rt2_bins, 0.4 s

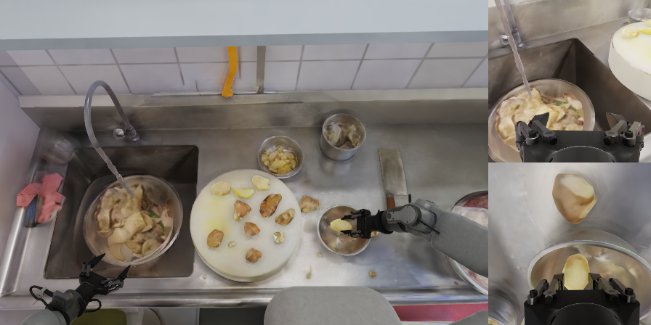R 421 -263 52, 21 49 -84, -98 9 -19, 38. L 290 456 135, 74 -30 -60, -39 -92 -2, 89. Camera 54 53 1255, 45 1 -89, 0 -100 -1

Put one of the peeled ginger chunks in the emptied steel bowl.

0 128 128 115 128 129 128 255 128 128 128 128 128 128 0
